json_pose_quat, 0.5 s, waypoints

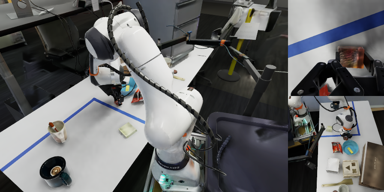R 414 399 15, 0 0 -100, 60 80 0, 49. Camera -412 -4 797, 75 20 -63, 26 -97 0
{"arm": {"position": [0.414, 0.399, 0.015], "rotation": [0.001, -0.313, -0.950, 0.001], "gripper": 0.049}}

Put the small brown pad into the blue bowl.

{"arm": {"position": [0.415, 0.399, 0.040], "rotation": [0.000, -0.314, -0.949, 0.003], "gripper": 0.009}}
